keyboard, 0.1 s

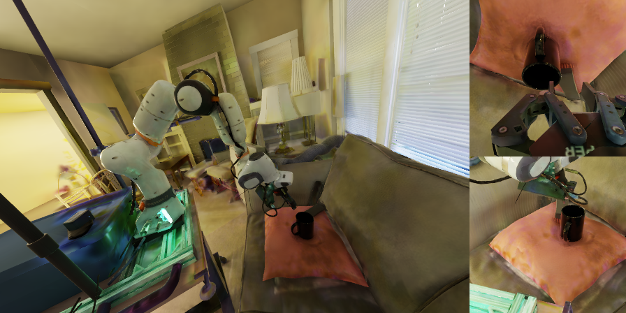R 160 537 577, 36 93 8, -24 1 97, 46. Camera 797, -9 34 94, 97 25 0

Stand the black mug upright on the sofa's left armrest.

> d5 f11 w1
